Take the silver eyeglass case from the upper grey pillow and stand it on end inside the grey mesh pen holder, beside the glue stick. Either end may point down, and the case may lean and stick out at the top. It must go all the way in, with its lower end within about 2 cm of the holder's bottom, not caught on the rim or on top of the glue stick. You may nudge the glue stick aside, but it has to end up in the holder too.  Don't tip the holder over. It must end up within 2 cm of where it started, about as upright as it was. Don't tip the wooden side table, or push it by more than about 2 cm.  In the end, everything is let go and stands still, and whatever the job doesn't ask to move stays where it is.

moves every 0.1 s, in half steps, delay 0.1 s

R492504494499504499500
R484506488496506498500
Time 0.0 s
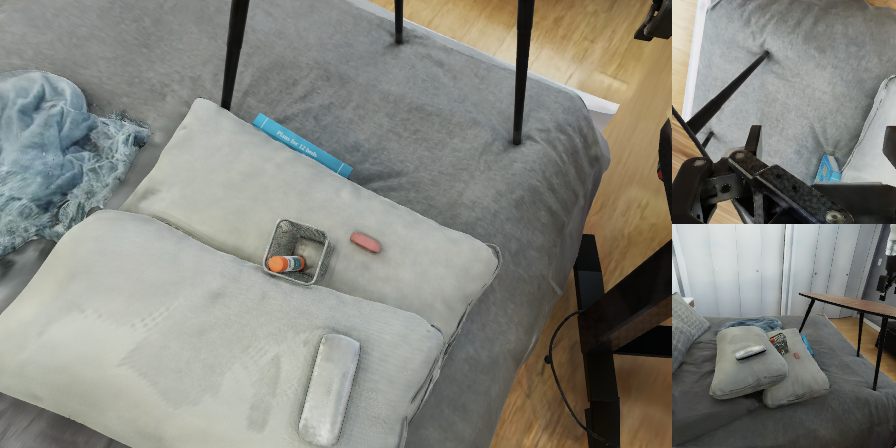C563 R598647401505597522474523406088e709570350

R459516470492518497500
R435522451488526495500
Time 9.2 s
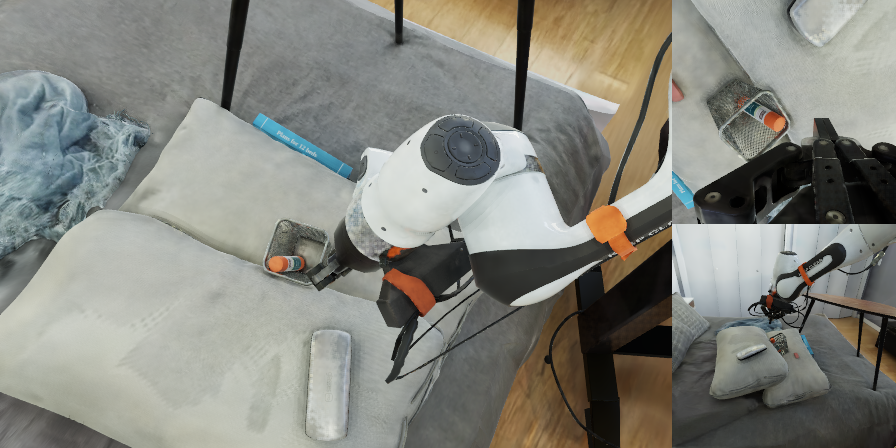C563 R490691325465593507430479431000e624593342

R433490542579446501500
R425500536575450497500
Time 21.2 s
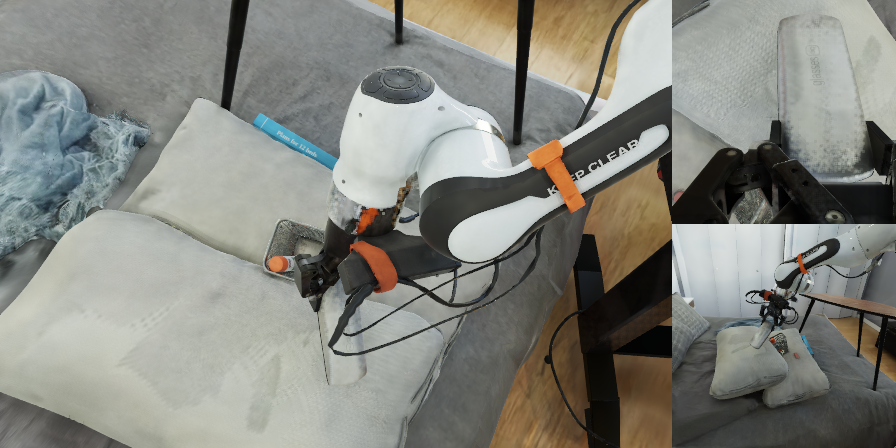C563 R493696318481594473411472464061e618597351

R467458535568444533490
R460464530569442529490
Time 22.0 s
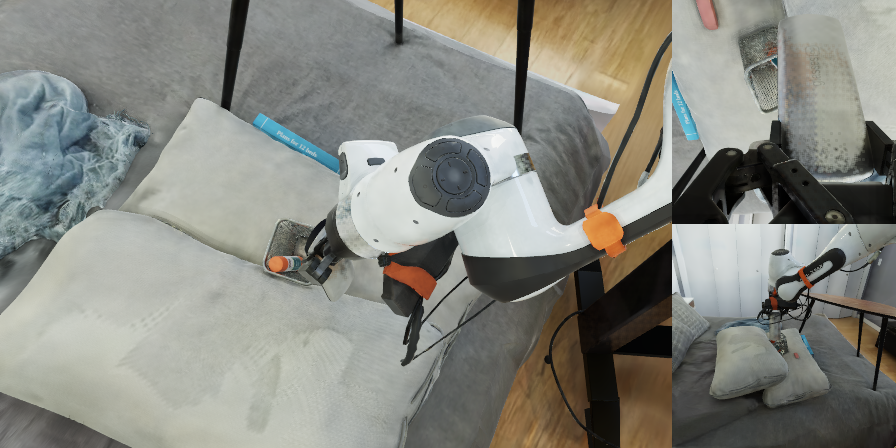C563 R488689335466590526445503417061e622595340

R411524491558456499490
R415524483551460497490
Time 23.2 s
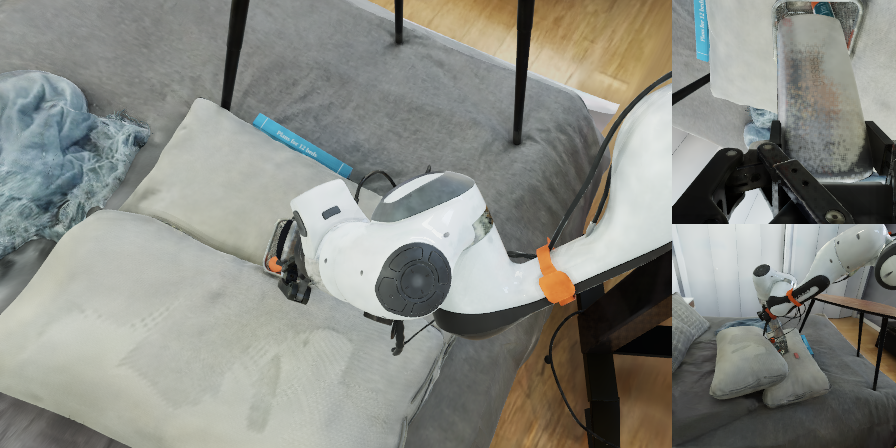C563 R477694338461579548467536413061e614609333

R480490483501496504490
R486486494
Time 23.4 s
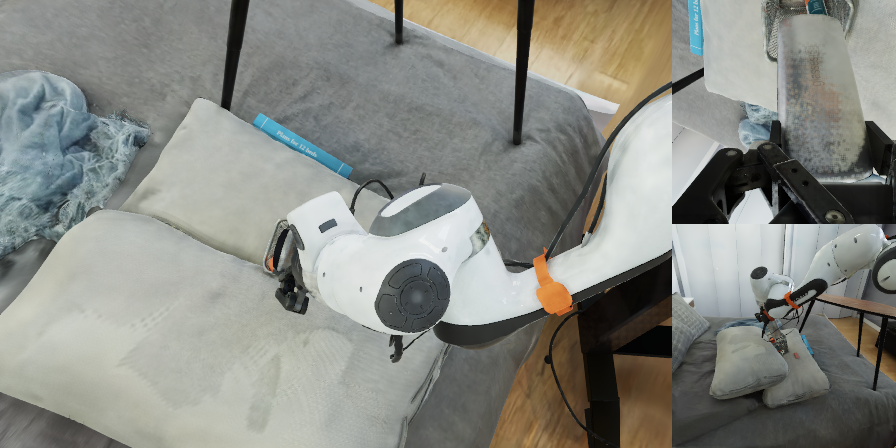C563 R476695336460578548468537413061e614611332

R493488501
R500492506
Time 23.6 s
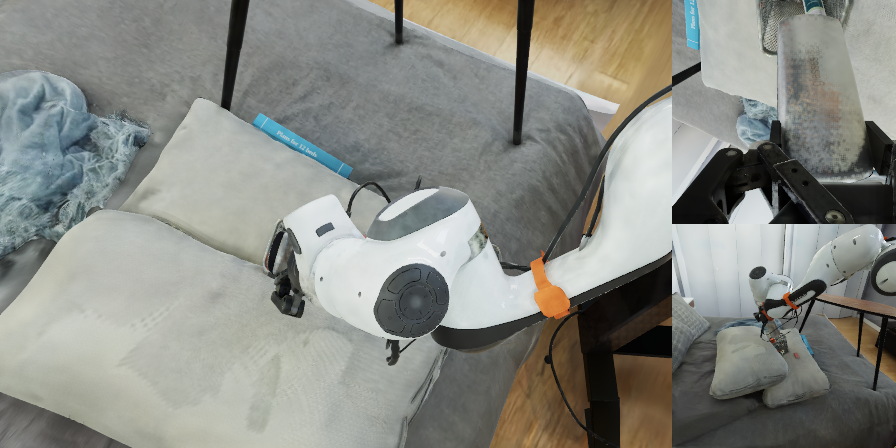C563 R474694335459577548469537413061e613612332

R504498507
R505500506
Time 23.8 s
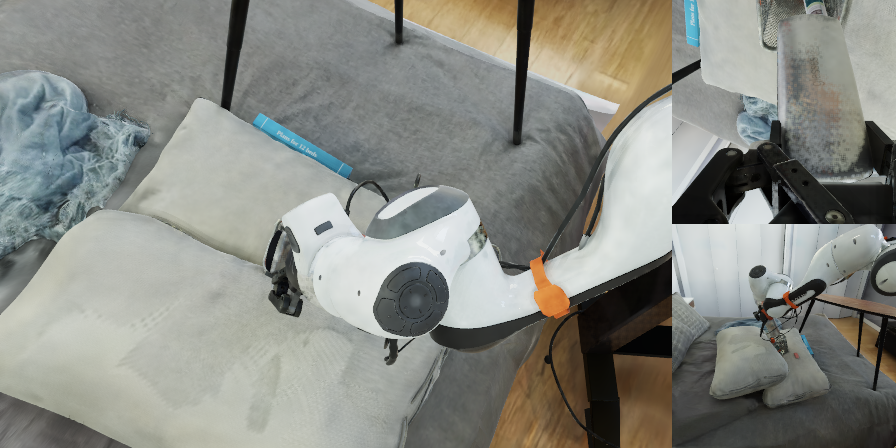C563 R473693335458577548469537413061e613612332

R506502503
R506502500
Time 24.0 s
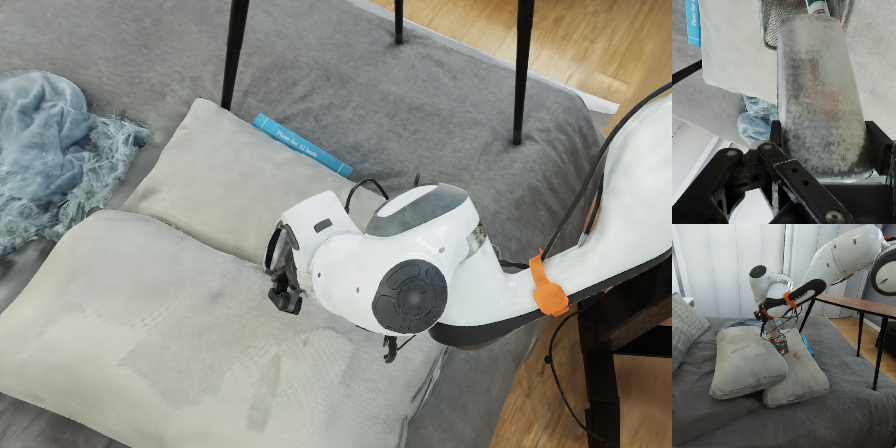C563 R473693335458577548468537413061e613612332

R506502497
R506502497
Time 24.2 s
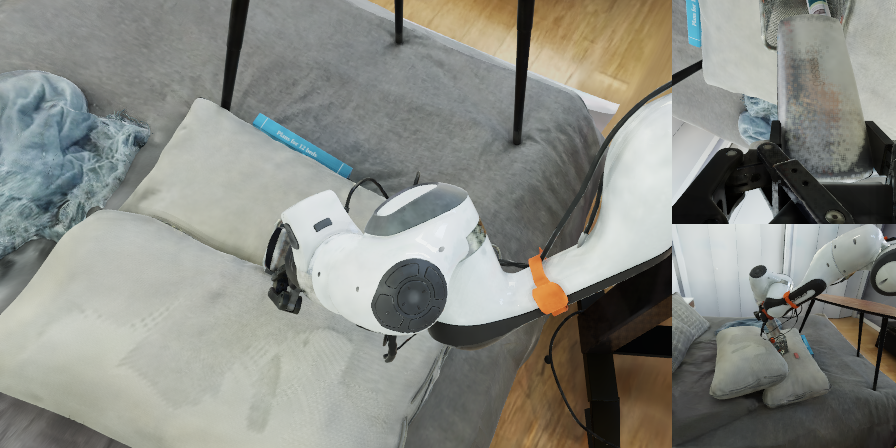C563 R473693335458577548468537413061e613612332

R506502497
R506502497
R506502497
R506502497
R504506502
R503512506
R503524516497498500490
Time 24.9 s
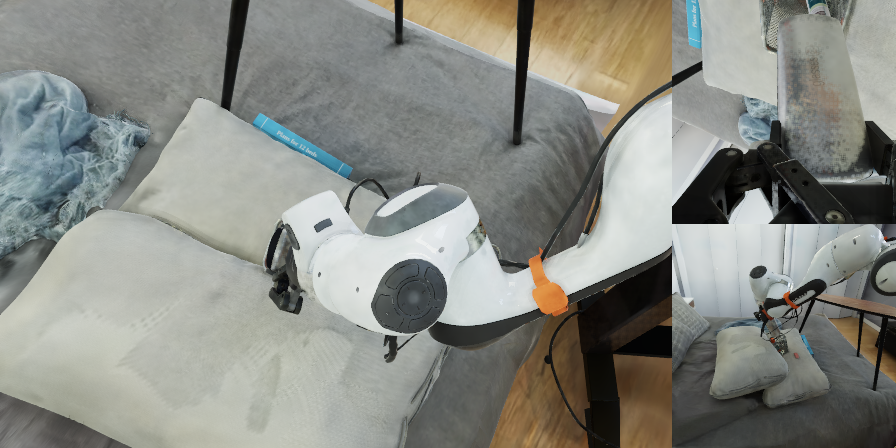C563 R474694336459577548468537413061e613612332

R502534523496498501490
R502544526496498504490
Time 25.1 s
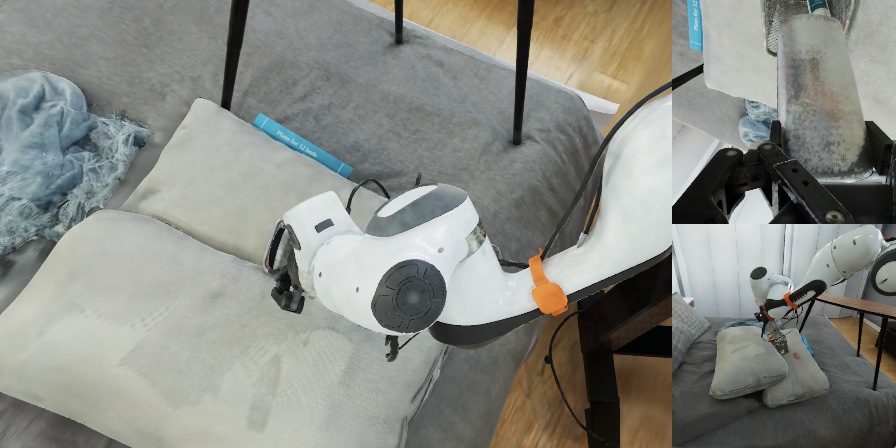C563 R475696337460578548468538413061e613612333

R500550524496498504490
R503556521497498506490
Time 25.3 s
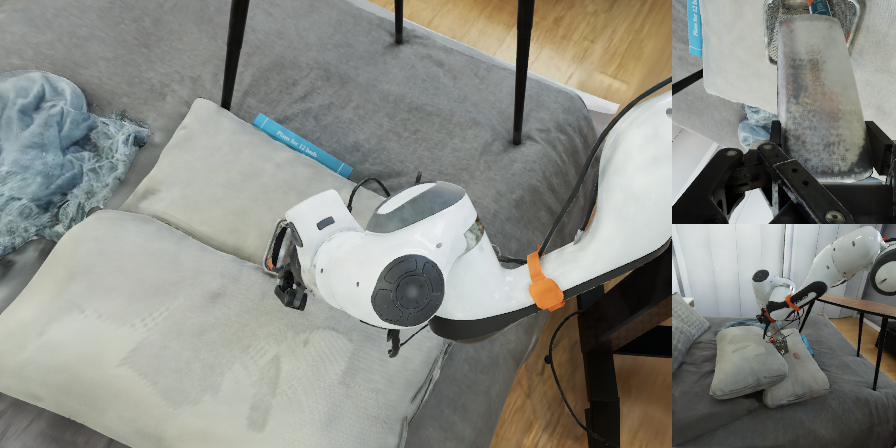C563 R475699339460578548469537413061e613612333

R502560520495498507490
R502566520497500508490
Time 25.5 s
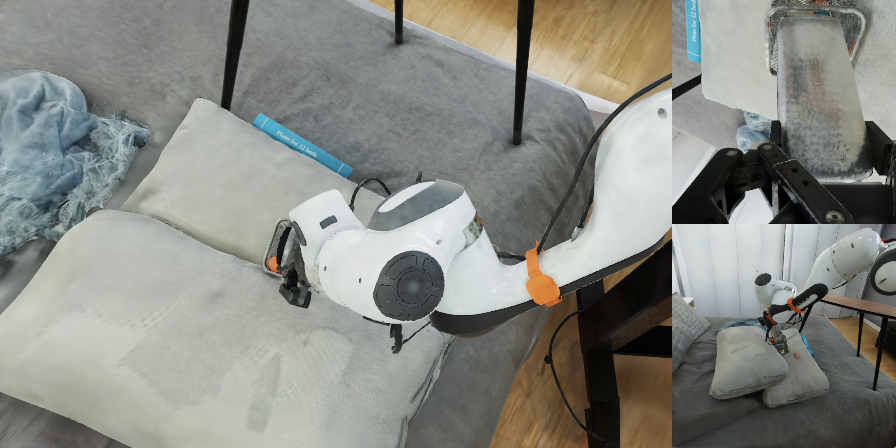C563 R477703340460579547470537412061e612612334

R500570524497500508490
R499570525498500507490
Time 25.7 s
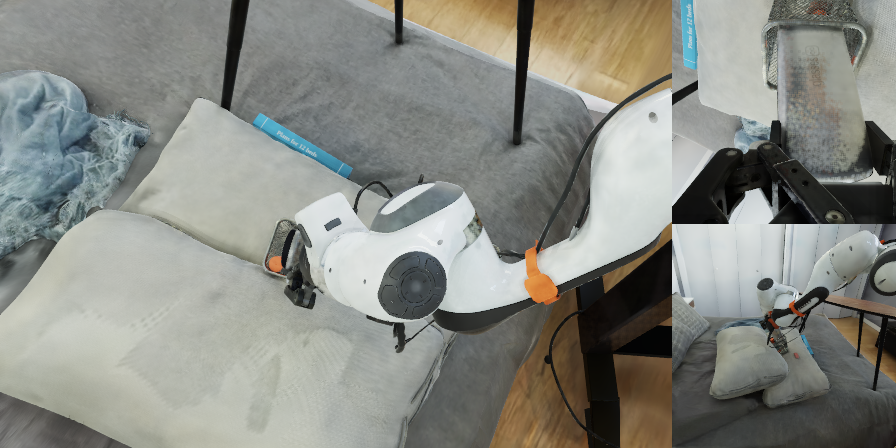C563 R478708341460579547470537412061e612613334

R499568525498500507490
R497560524500500508490
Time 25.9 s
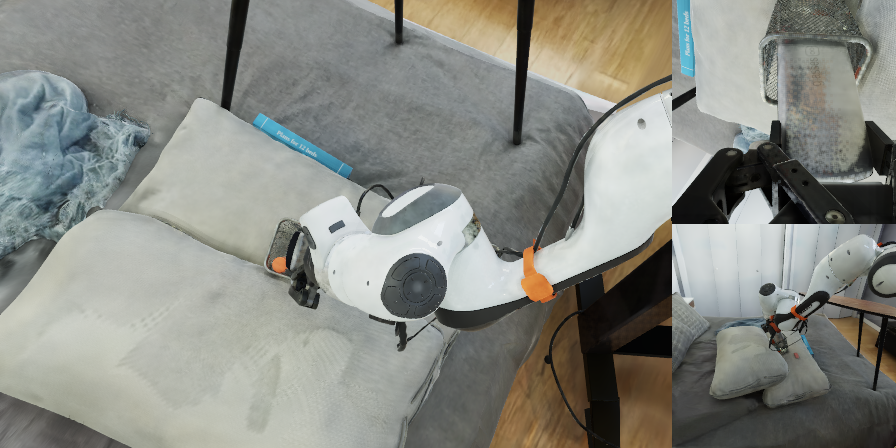C563 R479713343461579546470537412061e611614334

R496552520500500508490
R493542517498500510490
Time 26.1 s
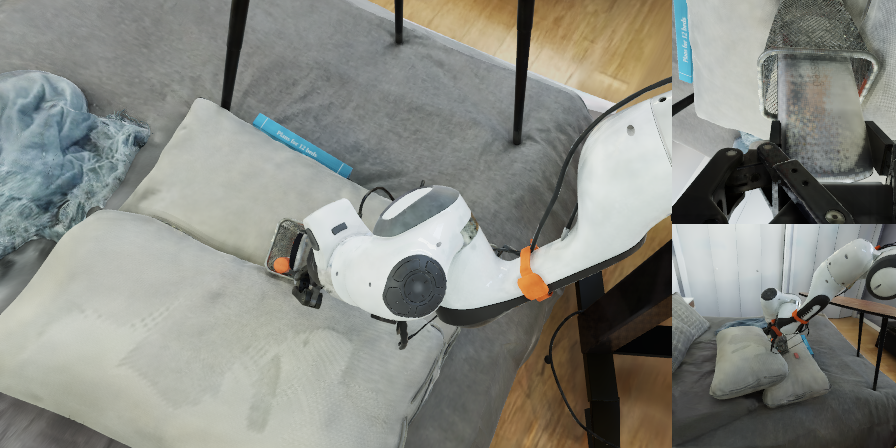C563 R480716344461579547470537412061e611615334

R494534514497502508490
R492526512498502507490
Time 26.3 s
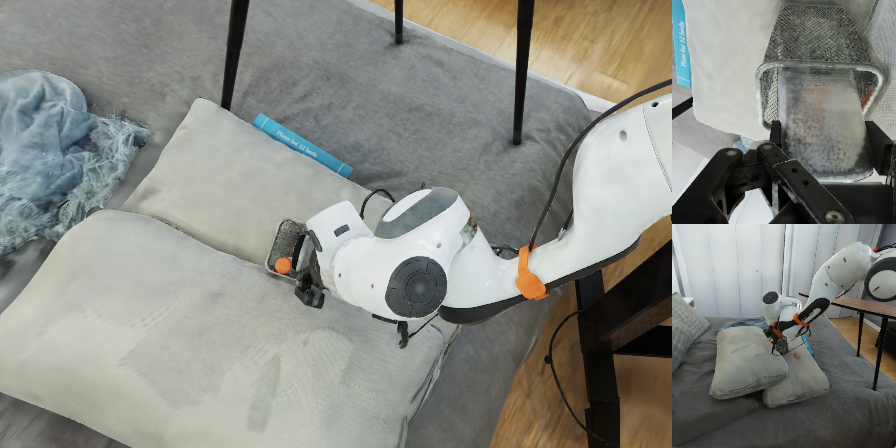C563 R480720346460579547470537412061e610616334

R492522510498500507490
R490516507498500507490
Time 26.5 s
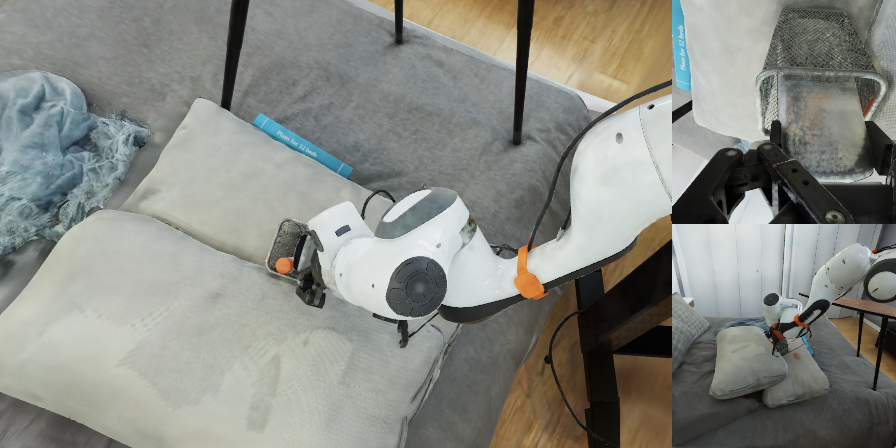C563 R481722346460579547470537412061e610617334

R488512505498500507490
R488510505498500507490
